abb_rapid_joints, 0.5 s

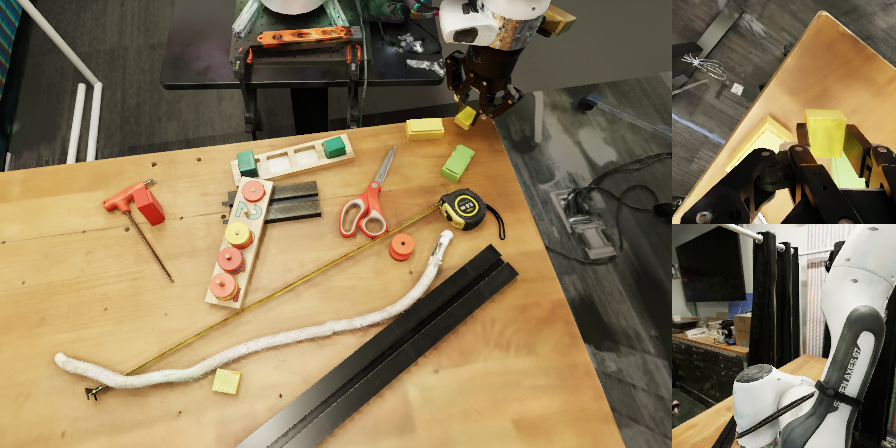R joints 13 17 27 -141 -18 156 100, 358 327 66, 0 2 -100, 71 70 1, 27. Camera 864 103 642, -45 0 -89, -2 100 1
MoveAbsJ [13.0,17.0,26.8,-140.6,-18.1,155.7,100.2], vmax, fine, tool0;
g_MoveTo 27.3;

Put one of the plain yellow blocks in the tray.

MoveAbsJ [-1.7,4.9,23.1,-152.2,-6.4,156.5,84.9], vmax, fine, tool0;
g_MoveTo 0.5;
